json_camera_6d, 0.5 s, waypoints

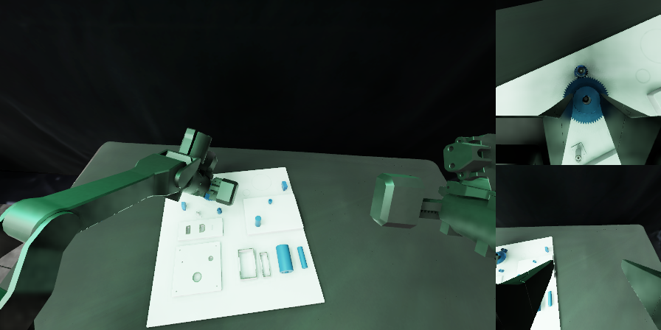R 255 38 321, 7 -17 98, 100 8 -6, 86. L -109 67 609, 16 21 96, 95 24 -21, 29. Camera 558, -1 -63 -78
{"right": {"position": [0.255, 0.038, 0.321], "rotation": [0.070, -0.982, -0.176, 0.995, 0.081, -0.056], "gripper": 0.086}, "left": {"position": [-0.109, 0.067, 0.609], "rotation": [0.278, -0.946, 0.165, 0.948, 0.243, -0.206], "gripper": 0.029}}

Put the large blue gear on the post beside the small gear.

{"right": {"position": [0.255, 0.038, 0.321], "rotation": [0.070, -0.982, -0.176, 0.995, 0.081, -0.056], "gripper": 0.086}, "left": {"position": [-0.109, 0.074, 0.617], "rotation": [0.282, -0.945, 0.168, 0.947, 0.247, -0.204], "gripper": 0.021}}
